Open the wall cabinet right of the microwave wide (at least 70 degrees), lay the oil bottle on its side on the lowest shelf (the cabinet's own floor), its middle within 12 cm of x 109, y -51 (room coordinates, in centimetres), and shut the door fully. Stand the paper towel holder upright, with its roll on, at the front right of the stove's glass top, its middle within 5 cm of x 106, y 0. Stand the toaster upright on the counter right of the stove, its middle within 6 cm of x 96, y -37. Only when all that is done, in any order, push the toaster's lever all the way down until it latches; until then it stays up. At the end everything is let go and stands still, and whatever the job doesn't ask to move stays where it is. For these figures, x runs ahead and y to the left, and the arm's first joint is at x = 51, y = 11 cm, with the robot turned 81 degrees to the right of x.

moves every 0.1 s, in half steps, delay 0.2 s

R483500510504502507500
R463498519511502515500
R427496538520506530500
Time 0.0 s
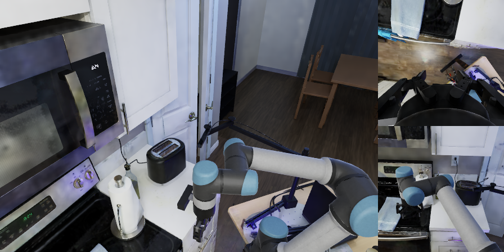C534 R515705386502600499539500592085

R398496555529508541500
R362494573537512555500
R338492587544514564500
R322488596548516571495
R315486603550516575495
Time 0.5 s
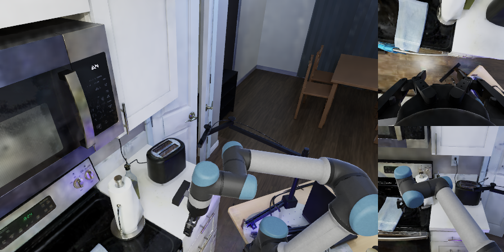C534 R501703393482597513543496590085

R314484606552518578494
R312482607552518581490
R319480607552520581495
R326480606552520581500
R336482604549518580500
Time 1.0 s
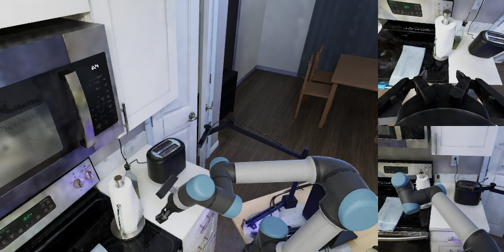C534 R471700409447575540553492585079

R344482602548518579500
R361488595545516573500
R375492591542516568500
R403498575535514556500
R425502562526512545500
